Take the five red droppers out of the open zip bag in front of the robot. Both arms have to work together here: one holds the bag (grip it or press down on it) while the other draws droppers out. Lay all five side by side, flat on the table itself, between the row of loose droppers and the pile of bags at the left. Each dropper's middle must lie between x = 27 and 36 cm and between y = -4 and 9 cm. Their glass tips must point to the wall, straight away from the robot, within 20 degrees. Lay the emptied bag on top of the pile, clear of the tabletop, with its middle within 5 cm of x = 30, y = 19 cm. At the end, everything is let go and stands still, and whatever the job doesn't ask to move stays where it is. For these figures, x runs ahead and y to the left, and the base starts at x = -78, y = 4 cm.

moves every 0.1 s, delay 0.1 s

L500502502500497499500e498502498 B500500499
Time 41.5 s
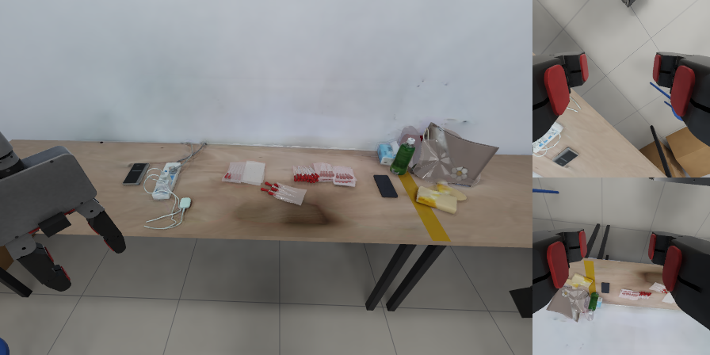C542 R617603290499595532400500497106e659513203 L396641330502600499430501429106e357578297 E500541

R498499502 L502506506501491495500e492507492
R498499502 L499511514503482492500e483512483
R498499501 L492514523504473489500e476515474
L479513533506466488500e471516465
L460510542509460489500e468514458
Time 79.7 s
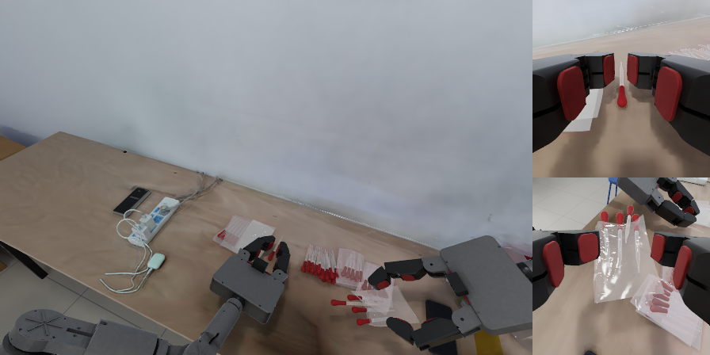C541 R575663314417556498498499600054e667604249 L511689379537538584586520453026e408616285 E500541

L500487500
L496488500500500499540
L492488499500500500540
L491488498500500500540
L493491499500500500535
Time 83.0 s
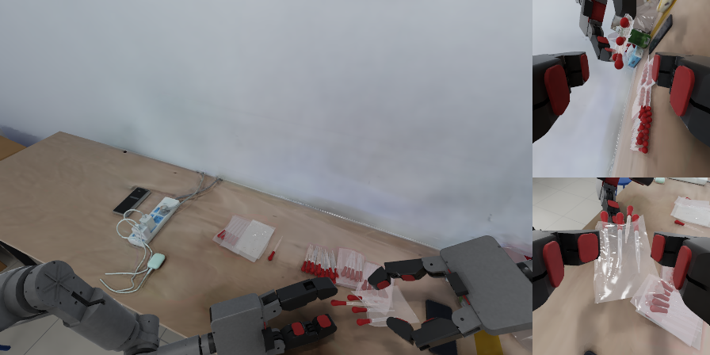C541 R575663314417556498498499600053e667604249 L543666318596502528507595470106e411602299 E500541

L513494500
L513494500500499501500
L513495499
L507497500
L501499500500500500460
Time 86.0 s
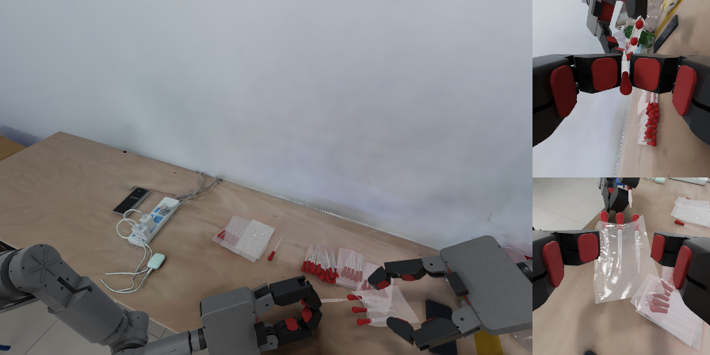C541 R575663314417556498498499600053e667604249 L538660318596503529506595470002e405598302 E500541

L502498506498498499499e501502499
L508493521493493495499e503508495
L513490541487486491499e505516489
L511490559480479488499e507522484
L501496572474474485499e508525480
L486509578469471482499e509528475
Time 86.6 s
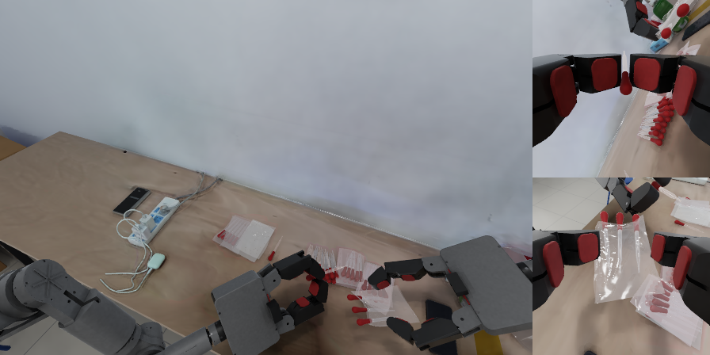C541 R575663314417556498498499600053e667604249 L541655339585498552530584454002e407604298 E500541

L470526575466469480499e509529472
L457544563465469481499e508527471
L450557547466470482499e507523472
L451561529470474484499e506520474
L460553513477480488499e504514480
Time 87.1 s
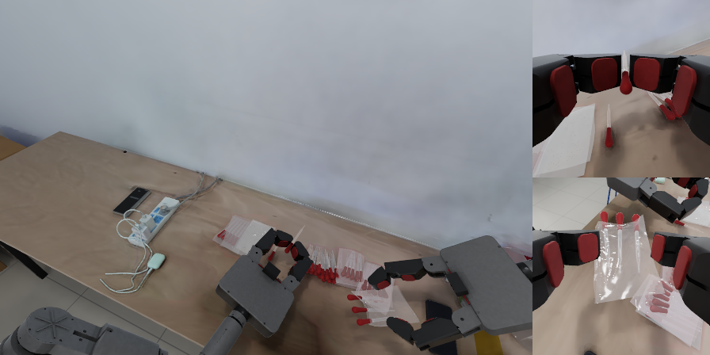C541 R575663314417556498498499600053e667604249 L522674373547519586580532449002e411617284 E500541

L474535504486488493499e502508488
L491514500495496497499e501503495
L499503500
hold
hold
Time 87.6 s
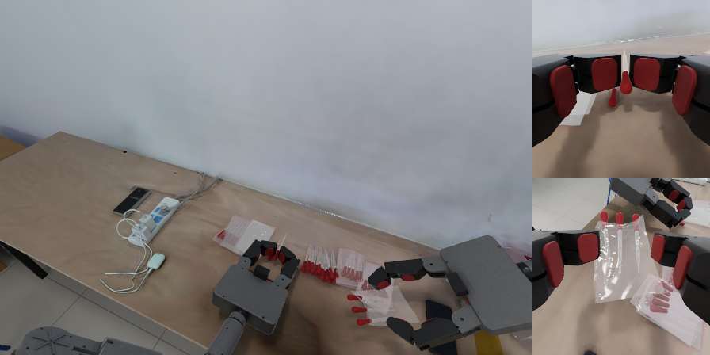C541 R575663314417556498498499600053e667603248 L513687375536530588589515458002e412621279 E500541

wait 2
R498505500502500497490 L501504499
R496510500503500493490 L502508499
R495512500503500491490 L502510500
R496512500503500490490 L503511499
R496511500503500490490 L502505499500500500529
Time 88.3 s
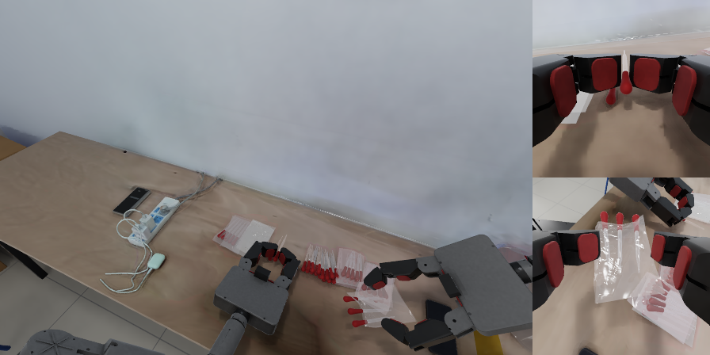C541 R573666315423564501497495600053e668602247 L513690376536530588589515458002e414621278 E500541

R496511500503500491490 L501500499500500500529
R496512500503500491490 L500498500500500500527
R496512501503500491490 L500497500
R496511501503500491490 L500493500
R496511501503500491490 L500489500
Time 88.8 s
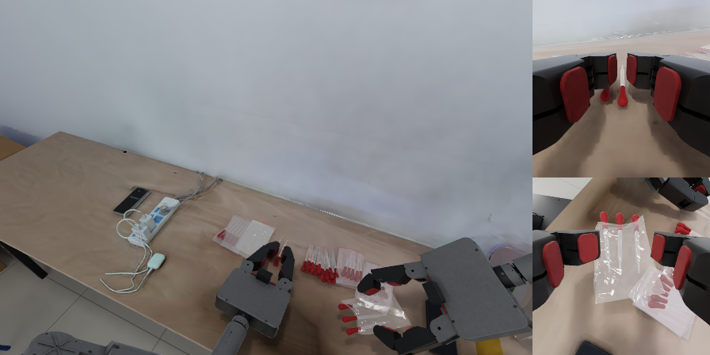C541 R570673314437577504495491599053e668601249 L515689374537530588589515457026e415621278 E500541

R495511500503500491490 L499487501
R495511500503500491490 L499487501500500500505
R496511501504499491490 L496488500500500500540
R496511501504499490490 L493490498500500500540
R495511501503500490490 L492491498500500500540
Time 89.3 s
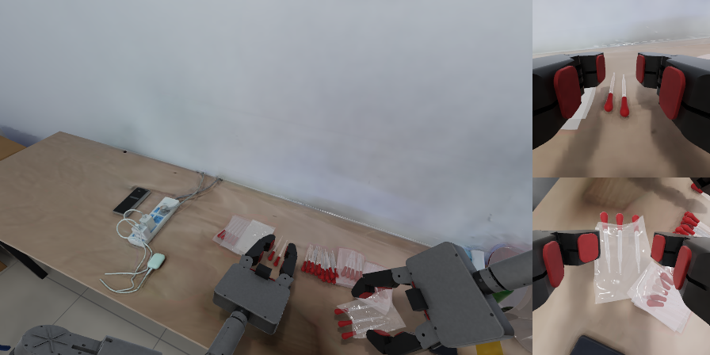C541 R568679314449586509493486599053e666601255 L514683374537530588589515457065e411620280 E500541

R495511501503500491490 L493490499500500500534
R494506500503500487490 L496494500500499500514
R492501499504500483490 L498498500
R489496501505499482490
R489494501504499482490
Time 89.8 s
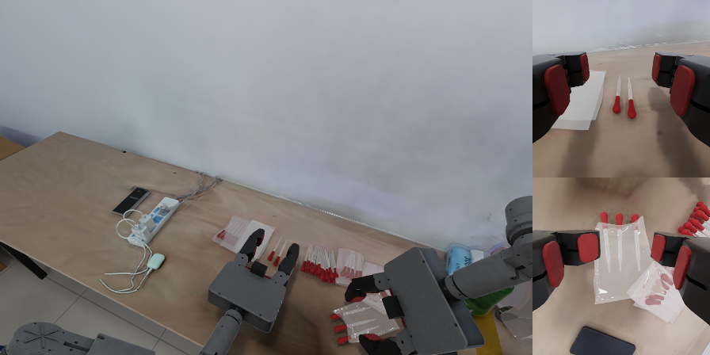C541 R565683313472595514489483598053e653603274 L511680374536530588590515458106e408620281 E500541

R489492500504500483490
R488491500504500484490
R493494500502499491490e456499520
R497497501e486504502
R505504501498500507490
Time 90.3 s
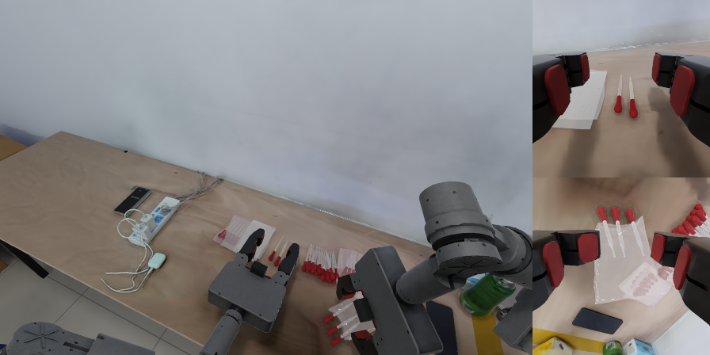C541 R560679314496598520484480597053e629601293 L511680374536530588590515458106e408620281 E500541

R510507502497500515490
R509505501498501510490
R509506501498501510490
R508509501497500515490
R509507501498501510490
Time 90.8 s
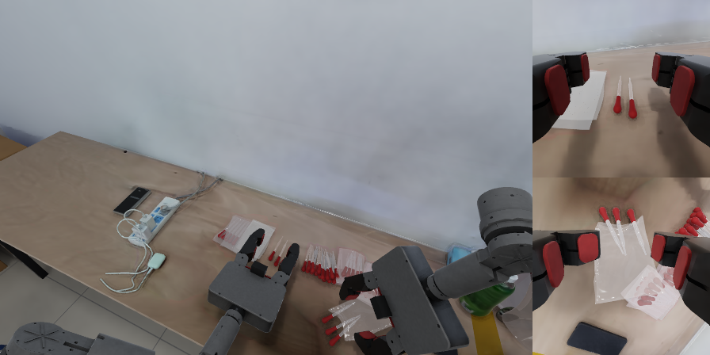C541 R563682314475596515487481597053e648604279 L511680374536530588590515458106e408620281 E500541

R509506500498501511490
R508508500497500516490e532501442
R510505500496501518490e525499444
R509499500496500518490
R506492500497500514490
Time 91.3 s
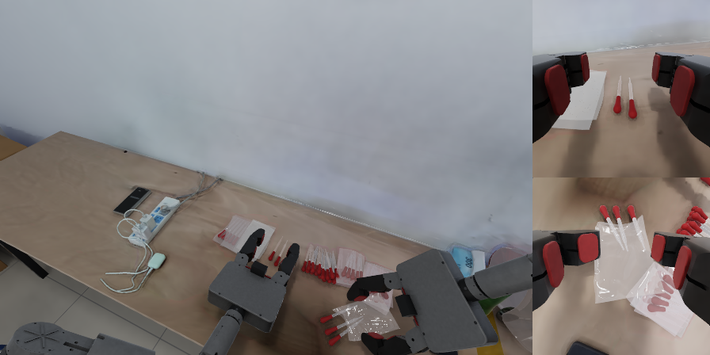C541 R568685315447584509492484598053e664604252 L511680374536530588589515458106e408620281 E500541

R504488500497501509490
R503486499497500507490
R503486499497500507490
R503486500497501507490
R503492500498500504490
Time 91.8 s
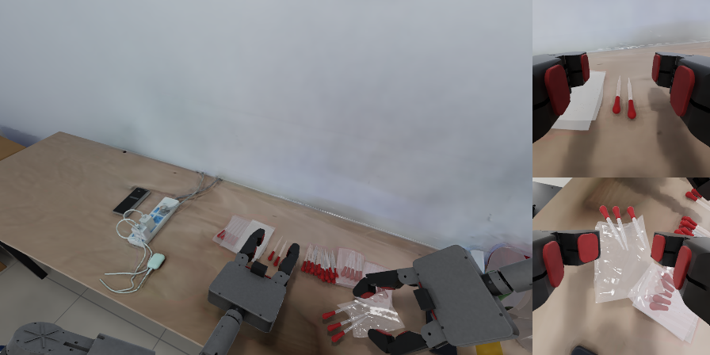C541 R570678315435576506495488599053e667603246 L511680374536530588590515458106e408620281 E500541

R502491499498500504490
R503488500498500506490
R503487501498500506490
R503489501498500506490
R503490500498500505490
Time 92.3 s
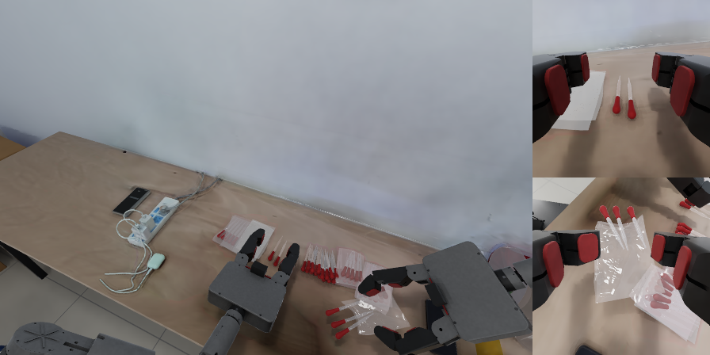C541 R572674314429570503496492600053e667603246 L511680374536530588590515458106e408620281 E500541

R502491500498500504490
R501493500499500504490
R501493500499500503490
R502493500499500503490
R502494499499500503490
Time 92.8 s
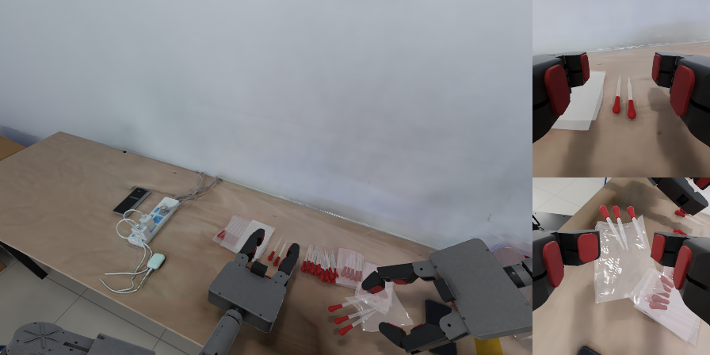C541 R573670314424565501497495600053e667603246 L511680374536530588590515458106e408620281 E500541

R501494500499500503490
R501495500499500503490
R501495500
R501495500499500502490
R501496500
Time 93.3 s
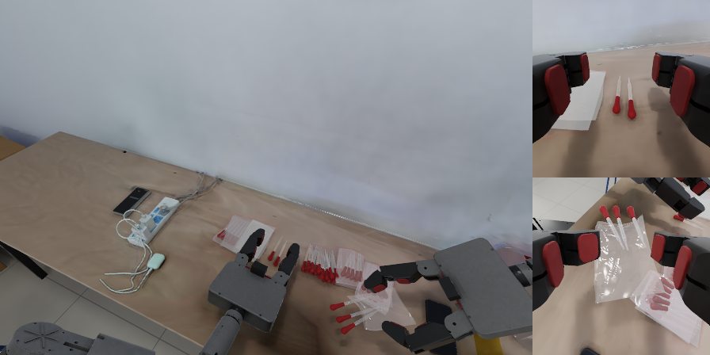C541 R574667314421562500497496600053e667604247 L511680374536530588590515458106e408620281 E500541

R501497500499500502490
R501497500
R501497500
R500497500499500501490
R500497500
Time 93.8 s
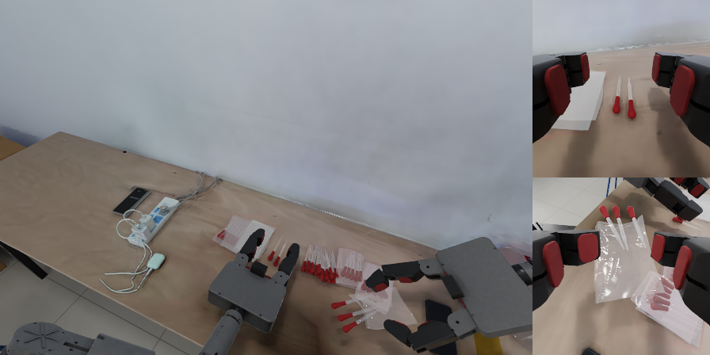C541 R574665314420559499497498600053e667604248 L511680374536530588590515458106e408620281 E500541

R501497500500500502490
R501498500
R500498500
R500497500499500501490
R501497501
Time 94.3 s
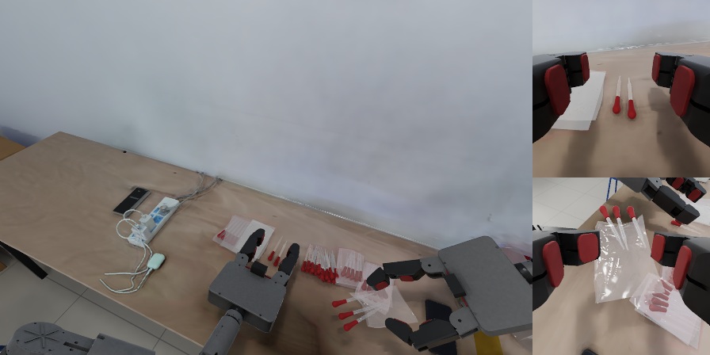C541 R574664314418558499497498600053e666604248 L511680374536530588590515458106e408620281 E500541

R501498500500500502490
R500497500
R500498500
hold
hold
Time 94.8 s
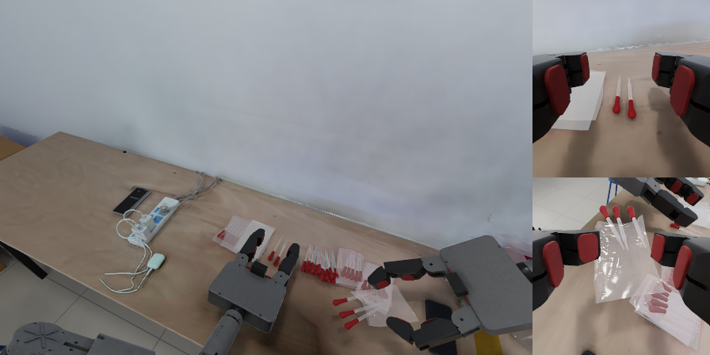C541 R575663314417556499497498600053e666604248 L511680374536530588590515458106e409619281 E500541

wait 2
L505498496501502502500e500499501
L517493484505507507500e504498502
L531486468510513513500e509497503
L542481454515517517500e513496504
L547479441519520520500e517496504
L546479430522522523500e517495504
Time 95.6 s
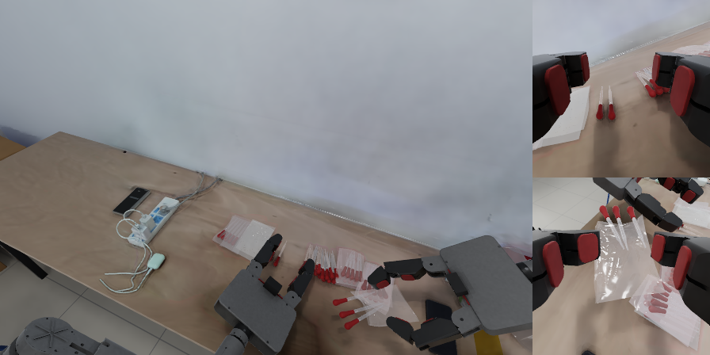C541 R575663314417556499497498600052e666604248 L528674355551523583569547445106e413618282 E500541

L542480424524523523500e517495504
L533483423525523522500e517494504
L524487425525521520500e516495503
L516491432524518517500e516496501
L509494443520515514500e513497500
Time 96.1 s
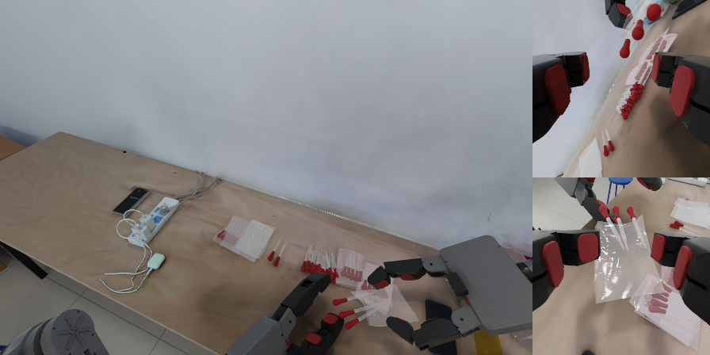C541 R575663315417556499497498600052e666604248 L544666314574514566520589459106e421616284 E500541

L504496458515511510500e508497501
L501498476509506505500e505498501
L500499492503502502500e502499501
hold
hold
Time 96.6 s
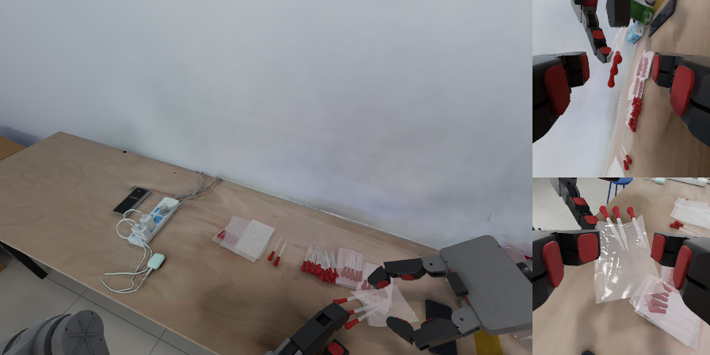C541 R575663315417556499497498600052e666604248 L545665302579512559507595471106e425615284 E500541

hold
hold
L506498501
L511497503
L513497503
L513497503
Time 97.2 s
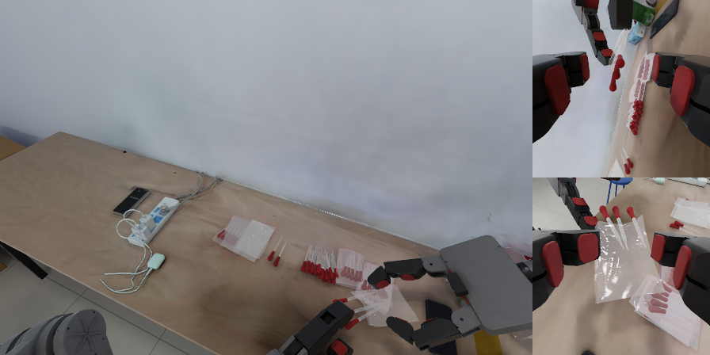C541 R575663315417556499497498600052e666604248 L548664303579512560508595471106e426614284 E500541

L513496503500500501500e497502498
L513496504e495504497
L513497503
L507499501
L502500499499500501460
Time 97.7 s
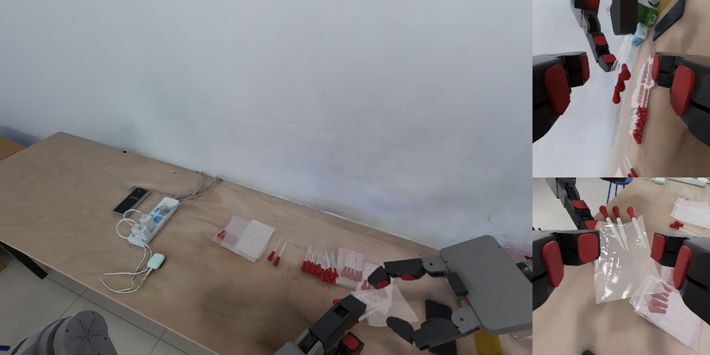C541 R575663315417556499497498600052e666604248 L555662305579513560507595471106e426615283 E500541

L500499500499500501460e492505497
L499500500500500500460e490507495
L499500499500500500460
L500500499500500500480
L500500500500500500484
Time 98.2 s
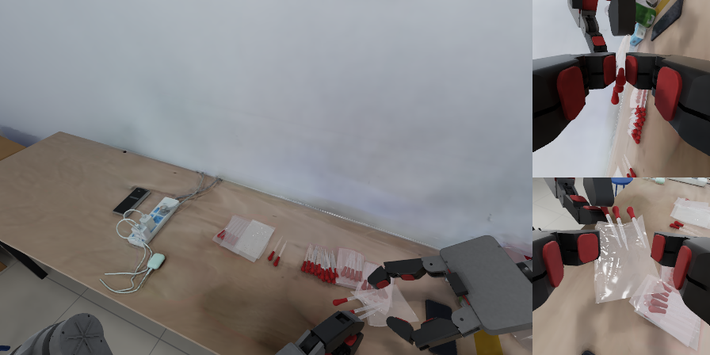C541 R575663315417556499497498600052e666604248 L555662305579514560506595470011e425616282 E500541

Le491506495
Le491507495
L494500497
L489499495
L487499495
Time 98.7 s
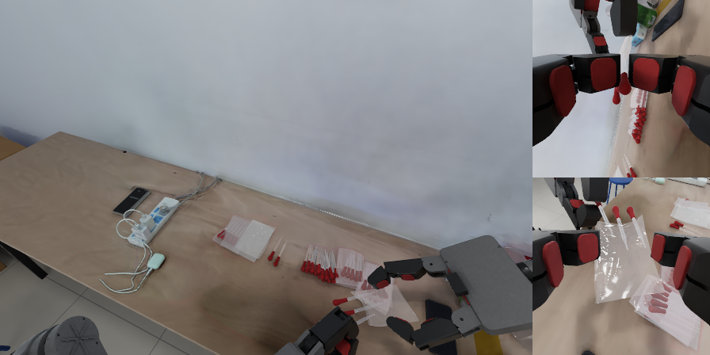C541 R575663315417556499497498600052e666604248 L553661304579514560506595470001e422617281 E500541

L487499494
L488499495
L490499496
L491499496e488506495
L491499496e489506495
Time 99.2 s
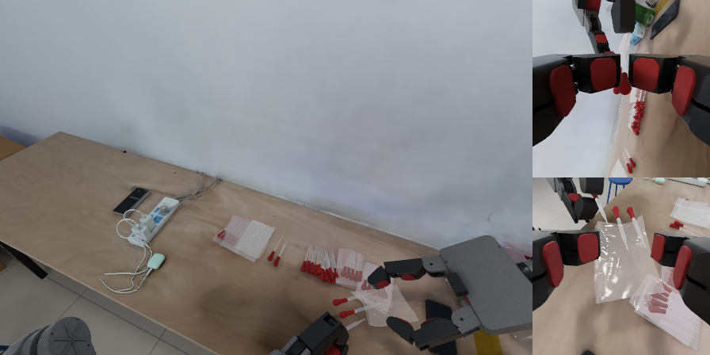C541 R575663315417556499497498600052e666604248 L548661301579514560506595470001e418618282 E500541

L493500497
L495494499
L495488499
L495487498
L495486498
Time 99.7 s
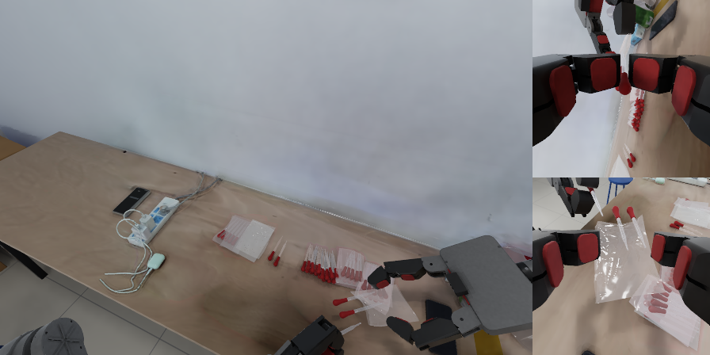C541 R575663315417556499497498600052e666604248 L544659299579514559506595470001e415619282 E500541

L495486498
L496489500
L499495501
L500498501
hold
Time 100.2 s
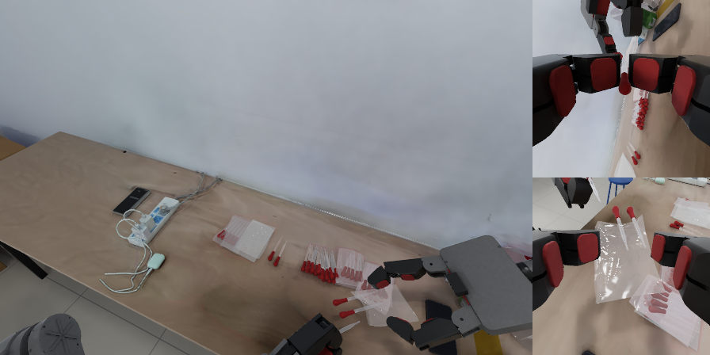C541 R575663315417556499497498600052e666604248 L543655298579514559506595470001e414618283 E500541

hold
hold
hold
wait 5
L501499502500499499499e500501499
L505496507498498496499e501502497
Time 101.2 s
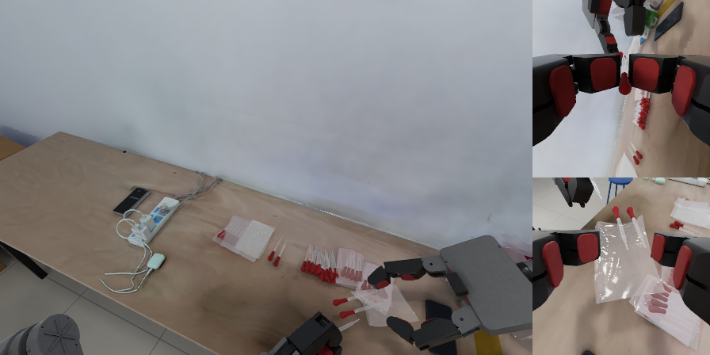C541 R575663315417556499497498600052e666604248 L542654300579513560506595471001e413619282 E500541

L509491515494497492499e500502496
L512488523492495489499e500503495
L513487531490494487499e502505492
L512488538488493485499e501505491
L509490546487491483499e502507488
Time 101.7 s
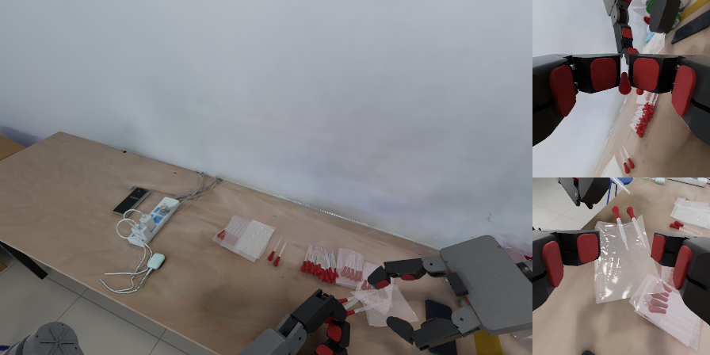C541 R575663315417556499497498600052e666604248 L547649312575508565526587459001e413620279 E500541

L504494554485490482499e502507487
L498500558484489482499e501507487
L490508562483488483499e501508485
L483516562483488483499e500508485
L475524561483487483499e501507485
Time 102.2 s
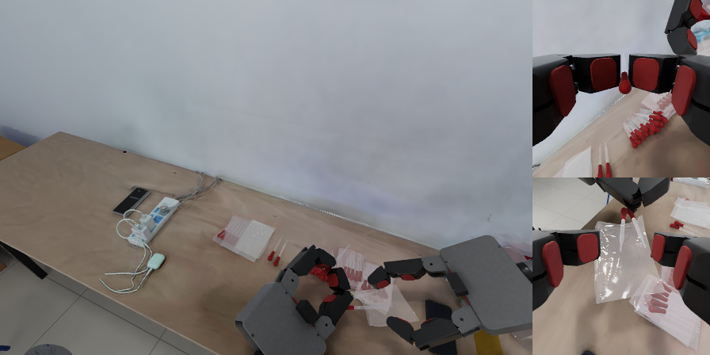C541 R575663315417556499497498600052e666604248 L546649343562505578561559447001e414624273 E500541

L469532556482487484499e500507485
L465537550483488486499e499506486
L464540541485488488499e499505487
L465539533486489489499e500504489
L470534524488491491499e499504491
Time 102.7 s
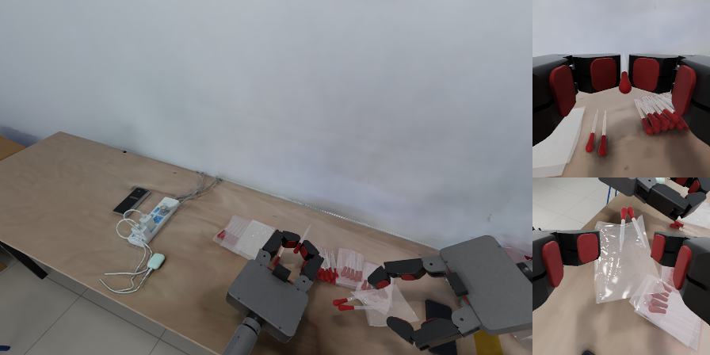C541 R575663315417556499497498600052e666604248 L528667370545516588585523452002e414627266 E500541

L477527516492494494499e499503493
L487516508495497496499e499502496
L496506502e500501498
hold
hold
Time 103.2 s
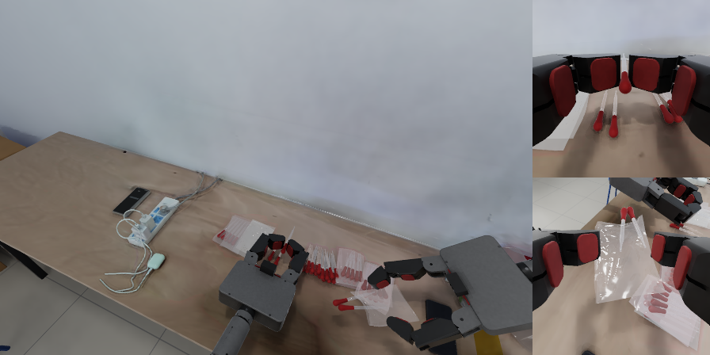C541 R575663315417556499497498600052e666604248 L520677376540522589590511457002e413629263 E500541

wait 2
L500506500
L500512500
L501513500
L501513500
L502511500
